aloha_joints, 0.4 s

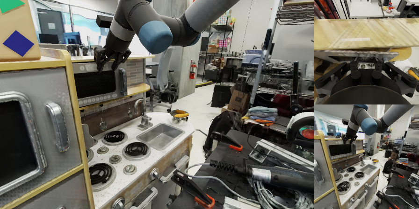R joints -186 -66 101 -166 -87 -4, 746 66 390, 65 -2 -76, -2 -100 1, 51. Camera 198 403 473, 61 -71 -35, -75 -66 3
[-3.253, -1.143, 1.756, -2.890, -1.512, -0.074, 0.60]

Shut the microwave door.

[-3.264, -1.125, 1.737, -2.898, -1.488, -0.094, 0.61]
